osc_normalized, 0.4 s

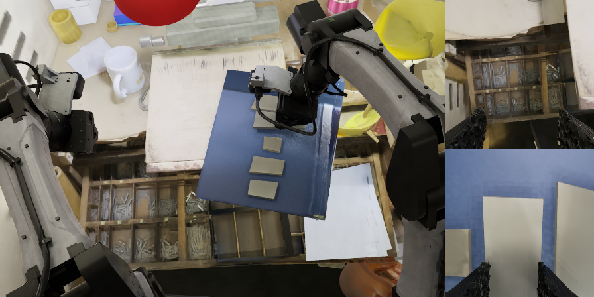R 362 -5 142, 0 38 -92, 99 -11 -4, 35. L 258 352 232, 48 -1 -88, 0 -100 1, 50. Camera -111 24 816, 51 11 -86, 7 -99 -8

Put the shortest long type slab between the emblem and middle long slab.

[-0.002, -0.003, -0.004, 0.002, 0.001, 0.001, 1.00, 0.000, 0.000, 0.000, 0.000, 0.000, 0.000, -0.07]
